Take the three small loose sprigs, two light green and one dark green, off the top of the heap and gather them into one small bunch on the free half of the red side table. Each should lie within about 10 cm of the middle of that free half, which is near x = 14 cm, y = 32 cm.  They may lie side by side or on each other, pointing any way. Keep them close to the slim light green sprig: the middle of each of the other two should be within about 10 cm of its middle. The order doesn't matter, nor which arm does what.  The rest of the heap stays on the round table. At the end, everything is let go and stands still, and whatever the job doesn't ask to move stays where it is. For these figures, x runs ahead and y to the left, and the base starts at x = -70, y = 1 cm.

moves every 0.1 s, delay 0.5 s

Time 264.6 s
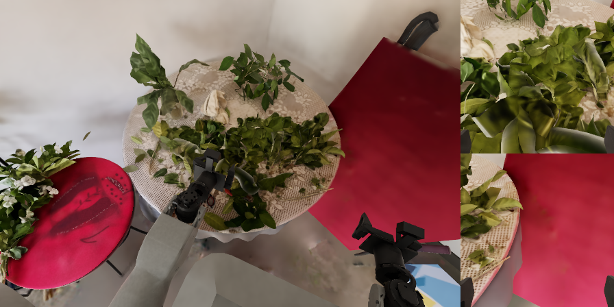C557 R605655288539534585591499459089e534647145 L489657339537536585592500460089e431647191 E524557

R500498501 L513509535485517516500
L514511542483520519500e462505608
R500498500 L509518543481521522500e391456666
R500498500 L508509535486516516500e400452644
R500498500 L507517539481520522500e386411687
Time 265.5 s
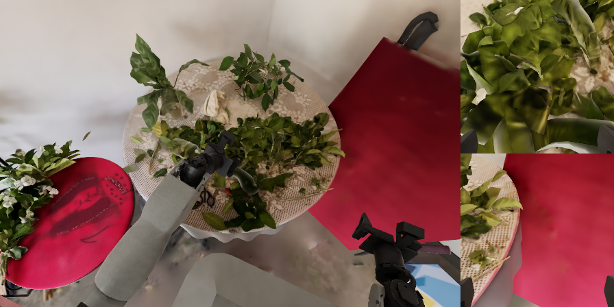C557 R605655288539534585591499459089e534647145 L497663350546562564579505439080e418651224 E524557

L460544578467527548500e458298749
L441546579469522548500e458302728
L424546582472518548500e458307709
L409544586474513548500e457313690
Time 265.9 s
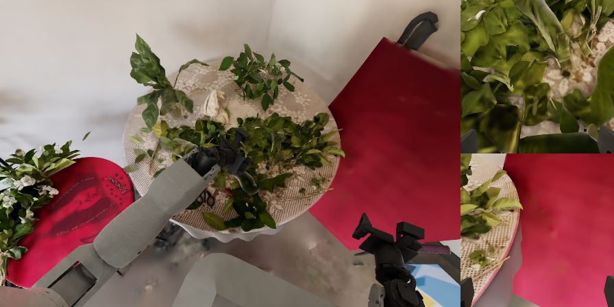C557 R605655288539534585591499459089e534647145 L510664351553567552569502427080e408646244 E524557

L397543588477509547500e458320672
L388542589479505546500e458328655
L380540591481502544500e459337638
L375537592483499542500e460346622
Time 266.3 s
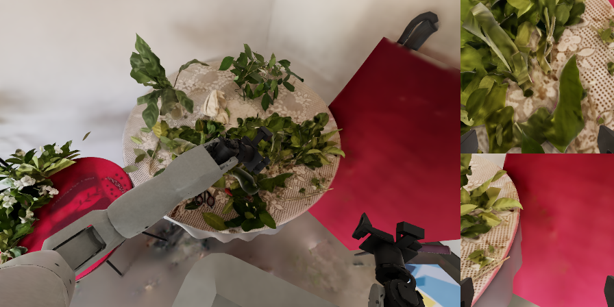C557 R605655288539534585591499459089e534647145 L527664349560570538555499416080e407641264 E524557

L372535593484496541500e462357607
L371531593486494538500e463367592
L373528591488492536500e465379579
L376523588489490533500e467391566
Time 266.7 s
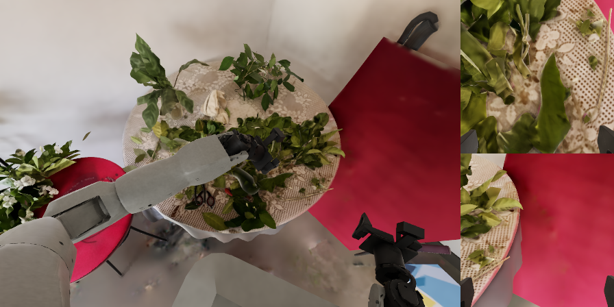C557 R605655288539534585591499459089e534647145 L534666347560575527544498410080e406632281 E524557

R500498500 L383518583491490529500e470403555
L392513577493489526500e473416544
L405507567494490521500e476429534
L421501556496491517500e480442525
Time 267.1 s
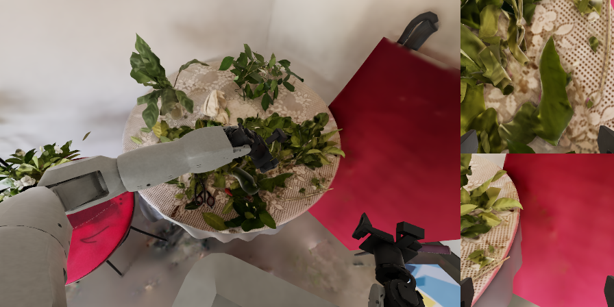C557 R605655288539534585591499459089e534647145 L532670349554582520538497408080e404621294 E524557

L440497545497492512500e485456517
L459493533499494507500e490470511
L479490521501497503500e494484505
L495492509
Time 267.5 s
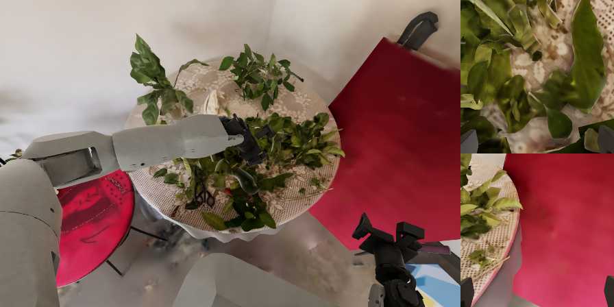C557 R605655288539534585591499459089e534647145 L520675358541590516540498408080e400608304 E524557

L503498498
L503501496
L501500498
hold
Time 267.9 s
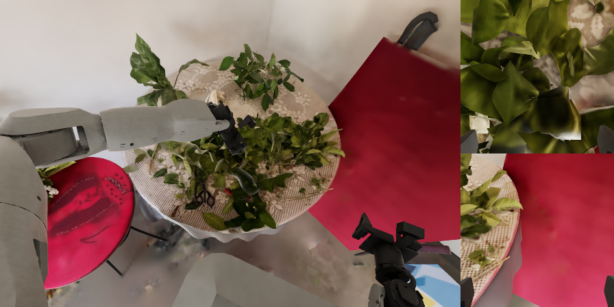C557 R605655288539534585591499459089e534647145 L502676370528595516547501412080e396596309 E524557

hold
hold
hold
L500498500
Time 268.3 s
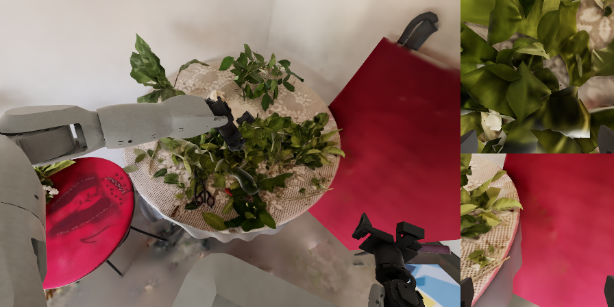C557 R605655288539534585591499459089e534647145 L502674372528594517547501412080e396595309 E524557

L500498500
hold
L500498500
L500498500
L502505501
L504513501
L510528501
L512538501499499500500e520507507
L513540501e523506508
L514533504
L514519511
L510516508501499499500
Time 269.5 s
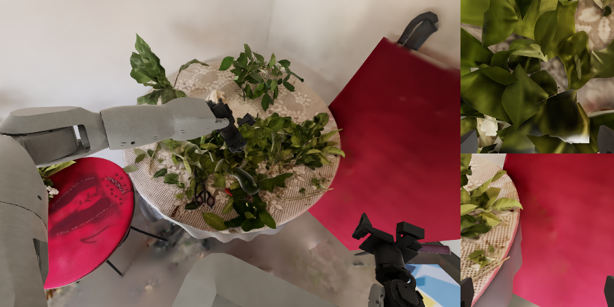C557 R605655288539534585591499459089e534647145 L503678372529594516547501412080e398597310 E524557

L507517503
L506517503e514498506
L504517502e512496507
L506510505
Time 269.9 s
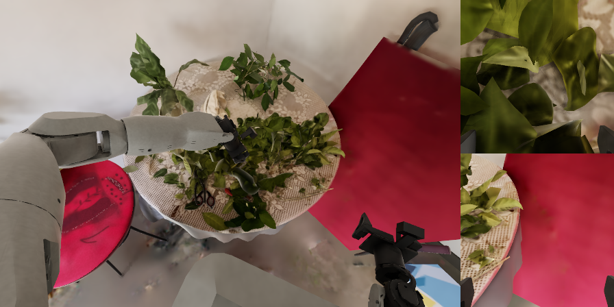C557 R605655288539534585591499459089e534647145 L507695371528595515547500412080e405601312 E524557

L508497509502499499495
L504496506502499499495
L501497503501500499490
L500497502500500500490
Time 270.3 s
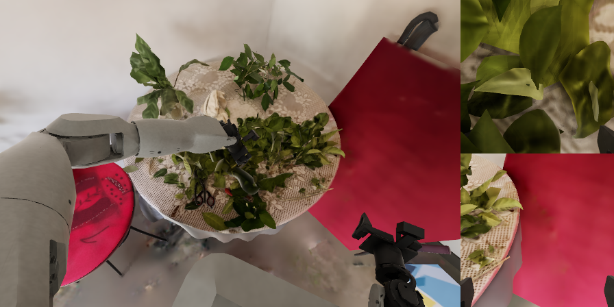C557 R605655288539534585591499459089e534647145 L509704371528595515547500412080e411603313 E524557

L500496502500499500490
L500497502500500500490
L499498502500500500490
L500497501500500500490
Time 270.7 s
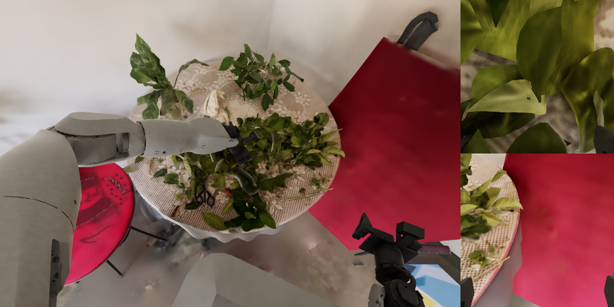C557 R605655288539534585591499459089e534647145 L511705373528595516548500412073e413604314 E524557

L500498500500500500490
L500498500500500500490
L500498500500500500490
L499498500500500500490
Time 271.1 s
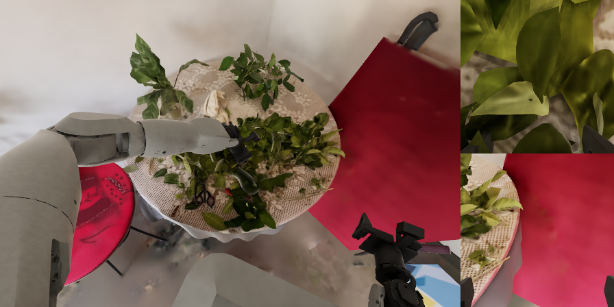C557 R605655288539534585591499459089e534647145 L511705373529595516548500412057e413604314 E524556

L499498500500500500490
L500498501500500500495
L500499501500500500495
L500498500500500500495
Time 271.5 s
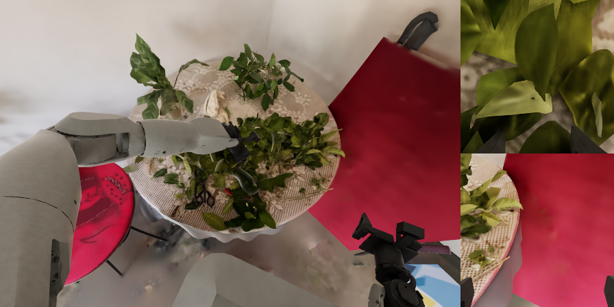C557 R605655288539534585591499459089e534647145 L511705373529595516548500412043e413604314 E524556

L500498499500500500505
hold
hold
hold
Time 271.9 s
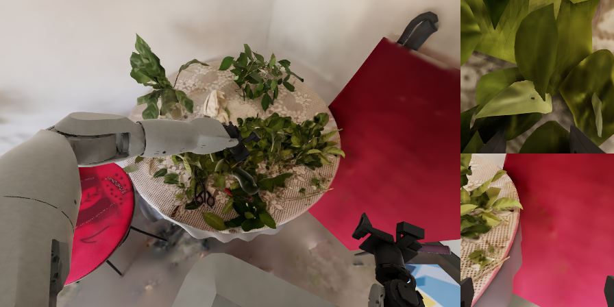C557 R605655288539534585591499459089e534647145 L511705373529595516548500412042e413604314 E524556

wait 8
L500489501
L500479500
L499455501
L498435503
L477435499
L455446494502501499500e449455493
L432467486501504501500e440453484
L419480480500507501500e436456474
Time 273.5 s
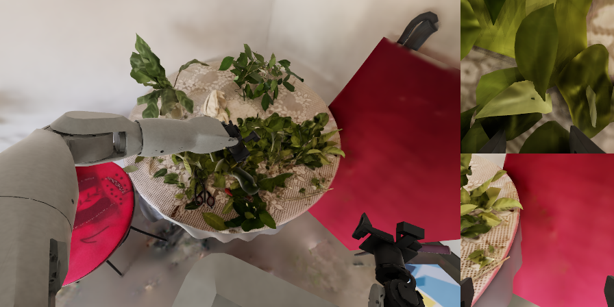C557 R605655288539534585591499459089e534647145 L510701372528595515547500412042e410601314 E524556

L415483481501508500500e435460465
L409488478501509500500e435462458
L405492476500509500500e437464452
L399496473500508501500e439464447
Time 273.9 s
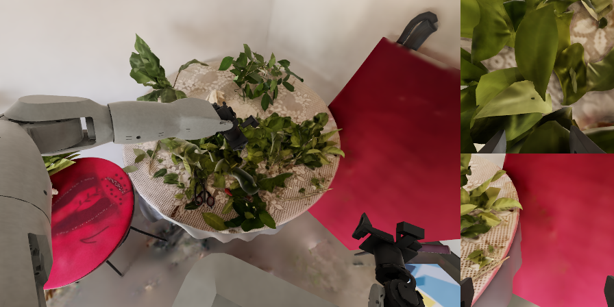C557 R605655288539534585591499459089e534647145 L504679370530594516546500411042e398590313 E524556

L395498471500508501500e442462443
L392501467499509501500e446461442
L391500467499509501500e451459442
L390500467499509502500e457457443
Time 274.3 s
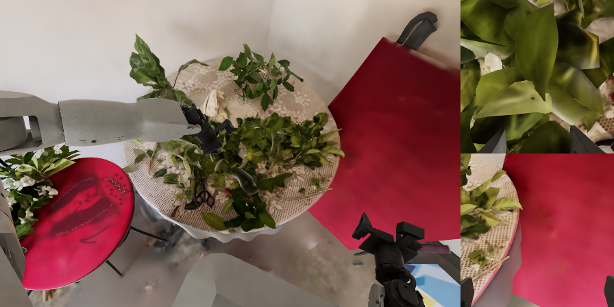C557 R605655288539534585591499459089e534647145 L480676364531594513538500408042e380580304 E524556

L390499468500509502500e463456446
L392499469500508501500e469456450
L395500468499508501500e476458456
L398502469499507502500e482461463
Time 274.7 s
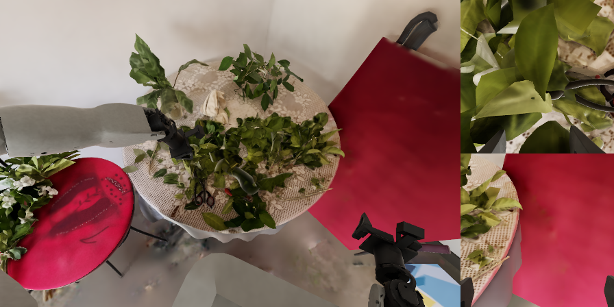C557 R605655288539534585591499459089e534647145 L454676357532594510530500405042e365570289 E524556

L406501473499506503500e487465471
L418500476499505502500
L428502479500506501500
L430504480500507501500
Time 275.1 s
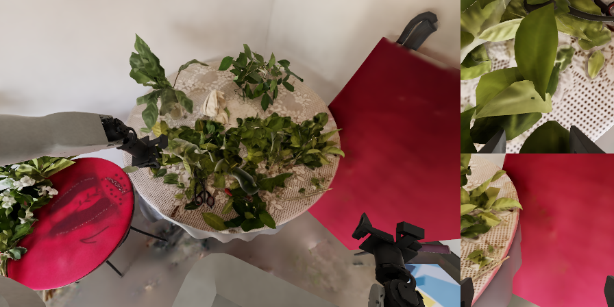C557 R605655288539534585591499459089e534647145 L423676347534594507519501402042e354559274 E524556

L432509481500507501500
L433514481500507501500
L447525484499504501500e504506513
L458533490e506515519
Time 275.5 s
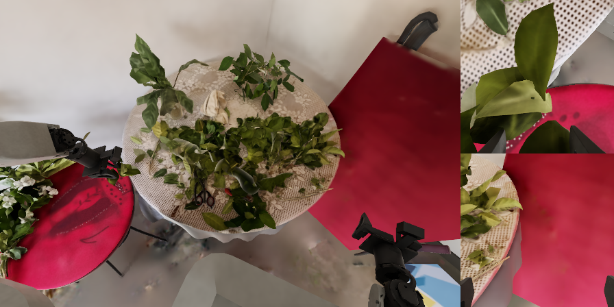C557 R605655288539534585591499459089e534647145 L388677337533594504510501400042e349547263 E524556

L478550492e509531526
L488565489e511545527
L495563489e511546523
L503553493e511542518
